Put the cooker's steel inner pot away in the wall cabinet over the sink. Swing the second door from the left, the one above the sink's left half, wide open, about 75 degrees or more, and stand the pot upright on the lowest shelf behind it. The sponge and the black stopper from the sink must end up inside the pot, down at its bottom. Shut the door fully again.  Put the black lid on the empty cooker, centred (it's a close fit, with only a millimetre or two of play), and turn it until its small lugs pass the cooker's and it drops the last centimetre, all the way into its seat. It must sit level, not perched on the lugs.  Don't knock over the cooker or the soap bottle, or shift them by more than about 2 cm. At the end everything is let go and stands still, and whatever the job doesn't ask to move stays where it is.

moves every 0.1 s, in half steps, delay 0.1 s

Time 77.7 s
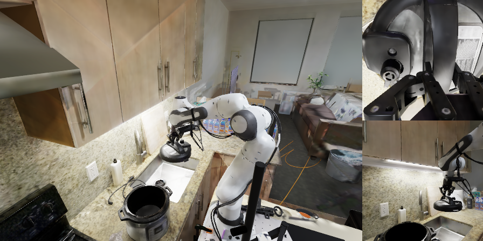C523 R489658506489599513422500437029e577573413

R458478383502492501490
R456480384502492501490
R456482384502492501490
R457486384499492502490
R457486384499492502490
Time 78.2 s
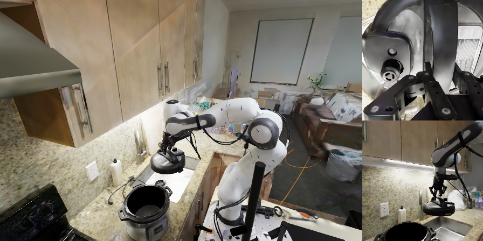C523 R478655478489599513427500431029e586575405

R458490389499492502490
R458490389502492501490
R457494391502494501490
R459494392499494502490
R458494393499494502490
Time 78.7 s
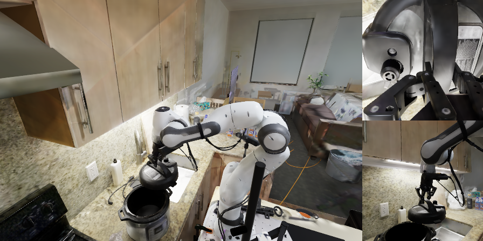C523 R468655448488598512433501426029e589576403

R458494393499492502490
R455496394502492501490
R455496396499494502490
R466492425
R475490451499498502490
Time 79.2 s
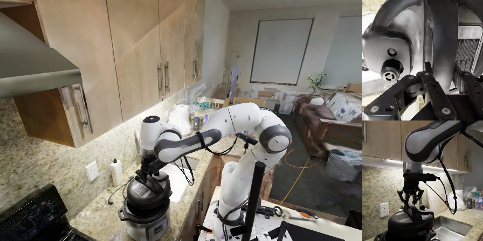C523 R457657418486599511439500421029e586575403

R489490485
R493490495
R497490503
R497490503
R497490503
R497490501
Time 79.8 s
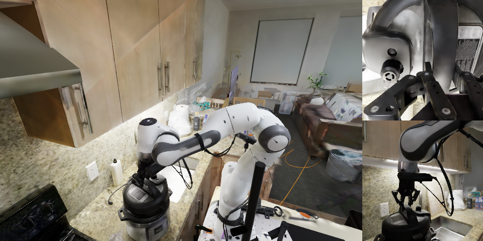C523 R456657416486598511439500421029e585575403

R497492501
R500496500
hold
hold
R500512500
R499524502
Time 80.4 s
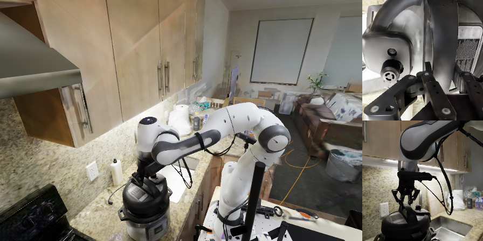C523 R456656416486598511439500421029e585575403

R497536501
R496540500
R496530498
R498520499
R498512499
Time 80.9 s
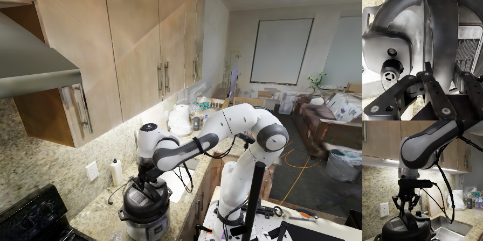C523 R456663417486598511439500421029e583574403

R498514499
R498518499
R499522497
R499524497
R499520497
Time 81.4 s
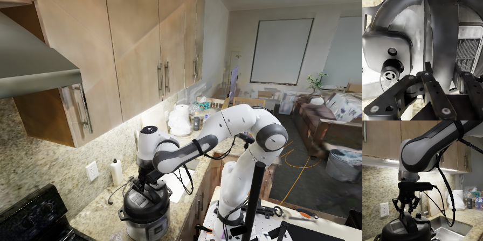C523 R456667416486598511439500421029e582574403

R498508499
R500506500
R500506500
R500506500
R500506500
R500506500
R500506500
R500506500
R500504500
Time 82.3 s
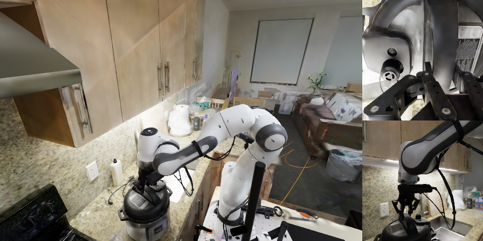C523 R456668416485598511439500421029e582574403

hold
hold
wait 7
R502502501500500500532
R502502501500500500532
R502502501500500500532
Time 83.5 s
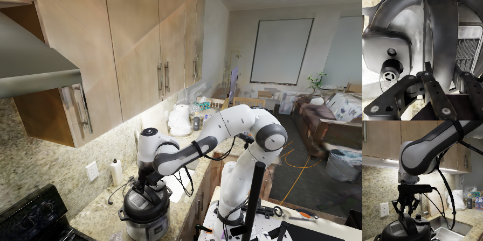C523 R456669417486598511439500421037e582574403

R497498497500500500523
R502480494500500500514
R505464493500500500505
R516440492500500500525
R527430487498500499525
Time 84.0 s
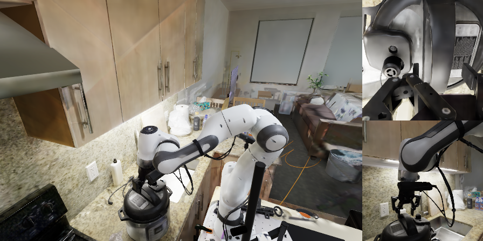C523 R456664416485598511439500421062e584575403

R542426483498500499522
R552428480500498500513
R546446483
R535460489
R514486497
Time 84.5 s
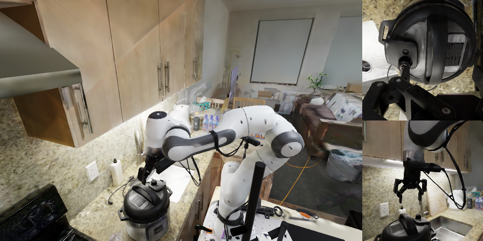C523 R466647412485598511439500420086e596579401

R504496500
hold
hold
hold
hold
